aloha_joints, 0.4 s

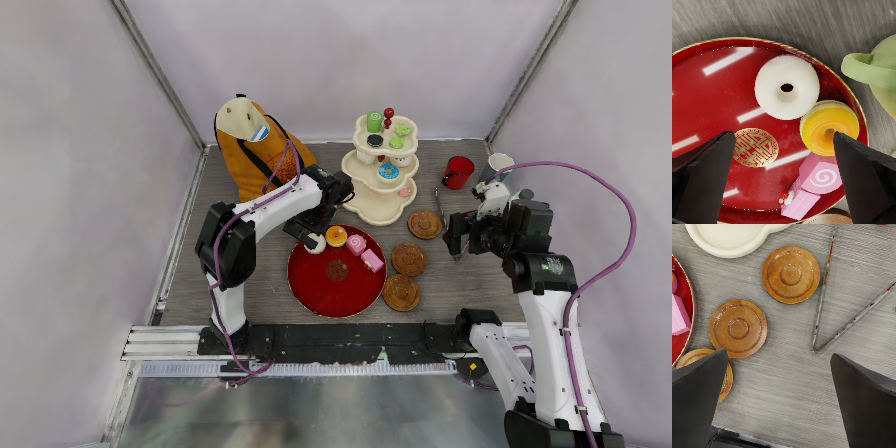R joints -5 40 49 -48 -15 -12, 217 -283 220, 77 20 -61, 25 -97 0, 82. L joints -42 112 93 -77 -21 -108, 283 93 104, 15 34 -93, 91 -42 -1, 81. Camera -116 16 854, 50 2 -87, -1 -100 -2
[-0.731, 1.956, 1.620, -1.346, -0.364, -1.883, 0.93, -0.089, 0.697, 0.858, -0.841, -0.265, -0.201, 0.95]

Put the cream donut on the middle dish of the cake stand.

[-0.722, 1.960, 1.541, -1.245, -0.363, -1.866, 0.94, -0.089, 0.697, 0.858, -0.841, -0.265, -0.201, 0.96]
